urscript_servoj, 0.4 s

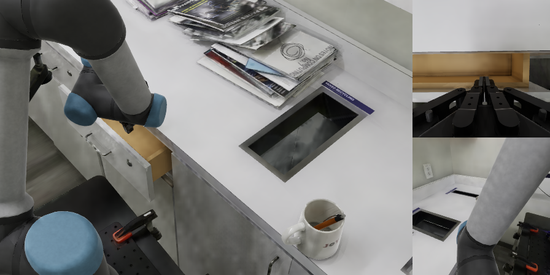R joints -144 -57 124 -166 -95 32, 353 399 -10, 17 2 -98, 7 -100 0, 1. Camera -92 -488 1020, 42 52 -74, 77 -63 0
servoj([-2.5050, -0.9921, 2.1609, -2.8891, -1.6609, 0.5634])
rq_move(251)

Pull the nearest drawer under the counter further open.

servoj([-2.5094, -0.9813, 2.1608, -2.9004, -1.6620, 0.5622])
rq_move(255)
